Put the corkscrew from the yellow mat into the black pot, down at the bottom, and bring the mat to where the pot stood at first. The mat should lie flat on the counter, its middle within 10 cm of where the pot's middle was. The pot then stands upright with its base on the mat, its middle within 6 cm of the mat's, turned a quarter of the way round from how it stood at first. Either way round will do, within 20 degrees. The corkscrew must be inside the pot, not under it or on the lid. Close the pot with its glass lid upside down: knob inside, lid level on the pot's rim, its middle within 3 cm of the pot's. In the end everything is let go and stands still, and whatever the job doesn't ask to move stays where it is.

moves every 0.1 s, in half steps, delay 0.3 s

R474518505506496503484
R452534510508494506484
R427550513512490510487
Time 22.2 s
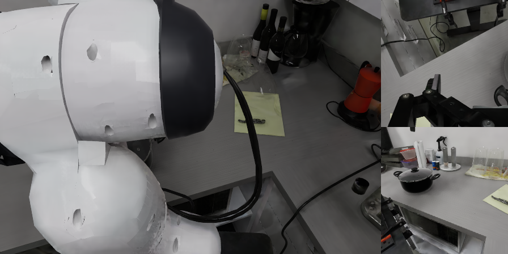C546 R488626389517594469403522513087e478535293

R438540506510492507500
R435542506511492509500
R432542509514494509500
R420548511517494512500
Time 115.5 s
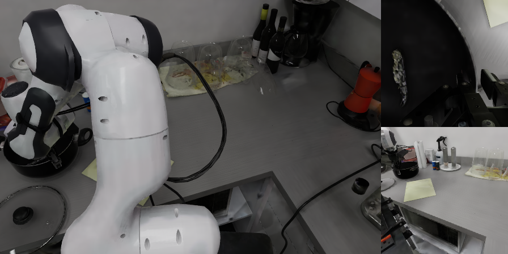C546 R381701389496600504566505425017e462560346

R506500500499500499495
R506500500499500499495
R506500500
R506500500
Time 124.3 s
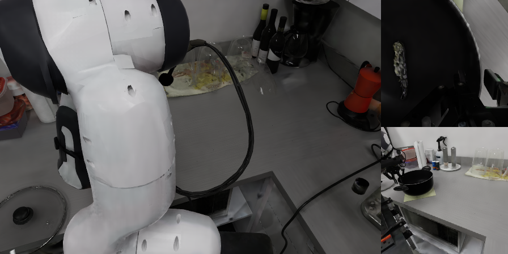C546 R428700370501600505458505410030e472542323

R499452499
R496406498
R472396488500512500540e465460339
R454400477503520500540e463466343
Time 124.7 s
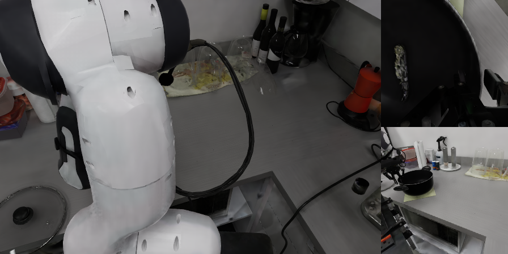C546 R429700370502600505457505410030e471542321

R457426474504518499539
R446458465503522500529
R436484464499530501519
R431500463496534504509
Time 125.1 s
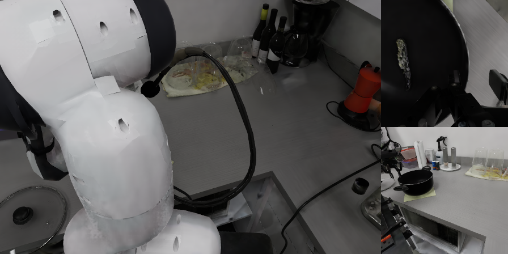C546 R424689369502600503450504413047e468538307

R415504464494538505500
R402504465494540505500
R399504468493536507500
R394506468493538507500
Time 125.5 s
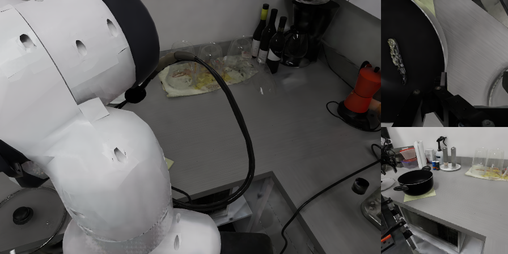C546 R415684363504600506437507423071e466537299

R389506466490540507500
R392508469490538507500
R388508468488538508500
R385508465488540508500
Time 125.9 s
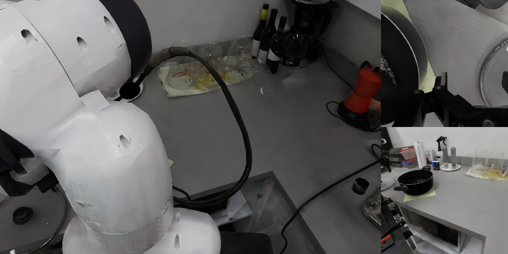C546 R405684359504600507425507434071e464537300

R392508466488538508500
R391508465490538507500
R394508468490538507500
R399510471488536505500
